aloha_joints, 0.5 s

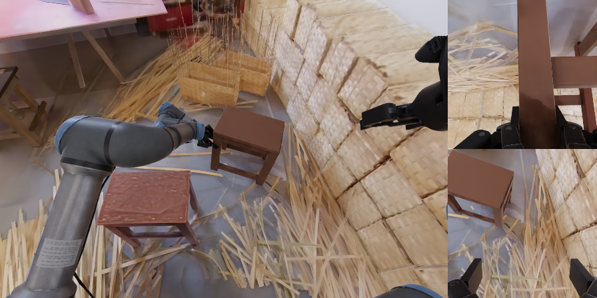R joints -73 -54 -111 -77 81 14, 378 -337 787, 48 -2 -88, -1 -100 2, 88. L joints 78 -23 64 -121 -145 -81, 724 38 265, -26 -79 -56, 96 -28 -6, 33. Camera 77 -2 1118, 59 0 -81, 0 -100 0
[1.369, -0.395, 1.122, -2.105, -2.535, -1.420, 0.38, -1.278, -0.949, -1.943, -1.338, 1.415, 0.249, 1.00]

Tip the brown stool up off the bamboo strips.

[1.394, -0.269, 0.837, -1.761, -2.527, -1.181, 0.00, -1.278, -0.949, -1.943, -1.338, 1.415, 0.249, 1.00]
